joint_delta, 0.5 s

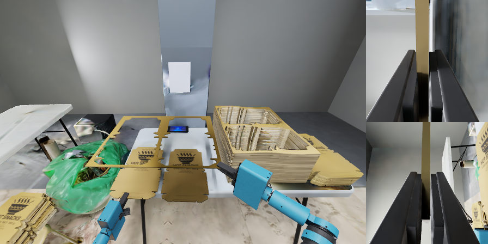R joints 111 -74 44 119 7 -32 -70, 473 -135 264, 70 72 0, 0 -1 -100, 5. L joints -83 -68 143 -89 105 47 -32, 528 277 17, 98 -18 0, 0 0 -100, 5. Torso joints 173. Base. Camera 54 -1 695, 87 1 -50, 0 -100 -1

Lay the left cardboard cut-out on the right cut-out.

R500500500500500500500495 L503503498483488496517495
